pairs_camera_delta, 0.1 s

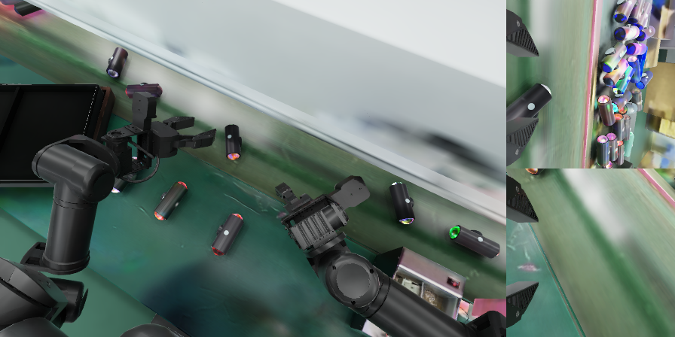R 93 96 742, -10 -3 99, 51 86 8, 75. L -134 -112 788, 57 -30 77, 79 45 -41, 76. Camera 780, 0 -41 -91

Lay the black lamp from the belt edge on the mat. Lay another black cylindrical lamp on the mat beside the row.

R: position x=+34 y=-9 z=+11 rotation rx=+1.1 ry=+1.6 rz=+6.3 grip=+1 | L: position x=+5 y=+0 z=-2 rotation rx=-2.8 ry=-2.0 rz=-1.3 grip=-1
